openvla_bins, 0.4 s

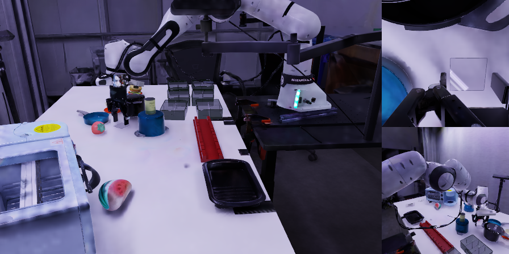R -305 -24 1408, 0 93 37, 83 21 -52, 62. Camera 534, 0 -92 -38

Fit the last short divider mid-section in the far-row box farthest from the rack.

129 132 130 128 128 127 179
